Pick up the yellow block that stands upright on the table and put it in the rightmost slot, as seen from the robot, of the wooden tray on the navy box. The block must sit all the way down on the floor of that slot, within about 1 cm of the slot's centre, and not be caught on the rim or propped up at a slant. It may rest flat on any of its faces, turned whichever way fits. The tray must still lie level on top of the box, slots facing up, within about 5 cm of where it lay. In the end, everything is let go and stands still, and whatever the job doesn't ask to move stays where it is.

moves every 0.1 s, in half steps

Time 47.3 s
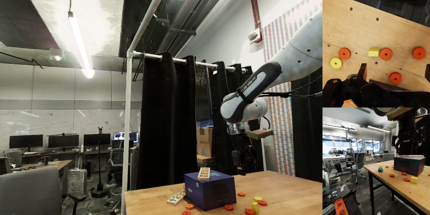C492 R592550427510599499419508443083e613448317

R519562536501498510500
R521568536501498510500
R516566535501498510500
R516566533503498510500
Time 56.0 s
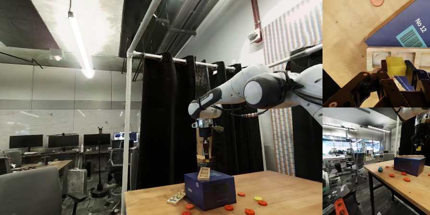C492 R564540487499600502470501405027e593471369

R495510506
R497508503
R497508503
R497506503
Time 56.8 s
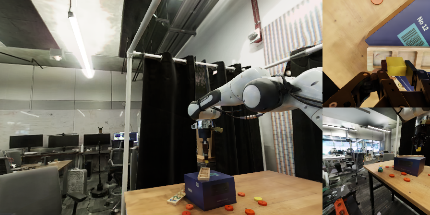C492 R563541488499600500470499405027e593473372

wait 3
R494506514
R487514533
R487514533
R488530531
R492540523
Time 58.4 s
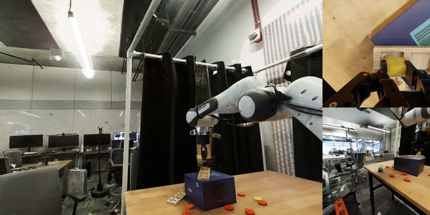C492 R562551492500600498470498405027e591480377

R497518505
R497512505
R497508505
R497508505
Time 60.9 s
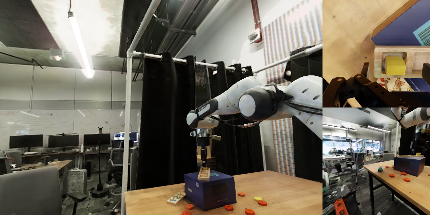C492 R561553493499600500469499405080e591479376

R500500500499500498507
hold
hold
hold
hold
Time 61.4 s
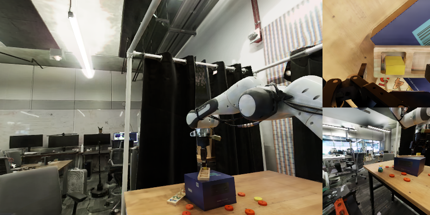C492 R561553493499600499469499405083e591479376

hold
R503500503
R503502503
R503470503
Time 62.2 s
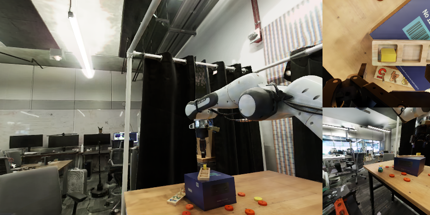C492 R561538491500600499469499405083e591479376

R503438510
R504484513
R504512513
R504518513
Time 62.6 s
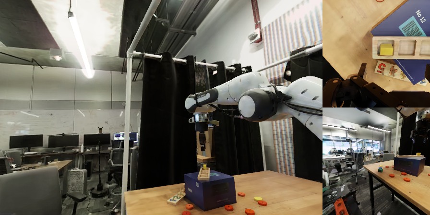C492 R561532492500600499469499405083e591480377

R503512512
R503504510
R502498506
R499494502
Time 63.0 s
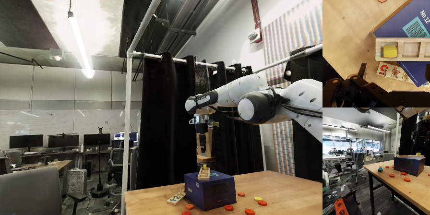C492 R562534493500600499468500405083e591482378

R498496499
R497498497
R497500497
R497502497
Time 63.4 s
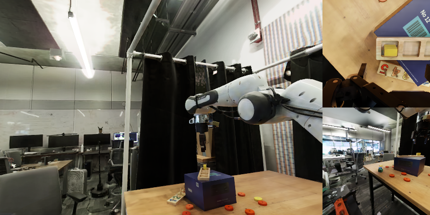C492 R562533493500600500469500405083e591482378

R499500496
hold
hold
hold
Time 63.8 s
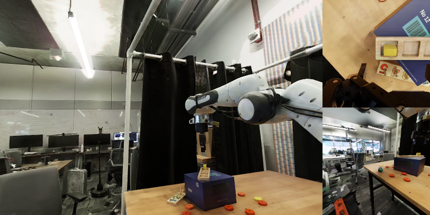C492 R561533493500600500469500405083e591482378

hold
hold
hold
hold
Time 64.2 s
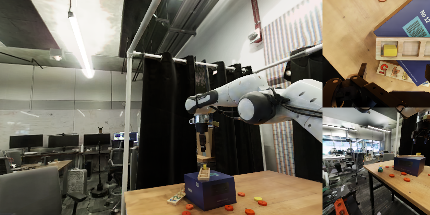C492 R562533493500600500469500405083e591482378

hold
hold
hold
hold
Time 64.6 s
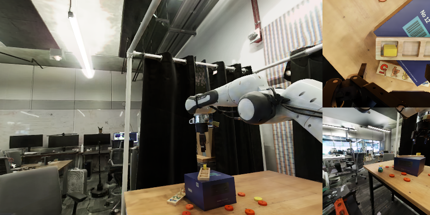C492 R562533493500600500469500405083e591482378

done
